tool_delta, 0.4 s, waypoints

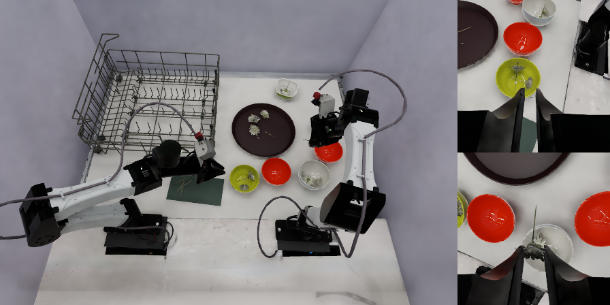R 314 774 456, -30 86 42, 91 13 38, 25. L -5 765 343, 94 25 22, 26 -14 -95, 13. Camera 976, 2 88 47, 100 -2 0

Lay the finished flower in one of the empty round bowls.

R482551515499505492494 L424475466522476495501
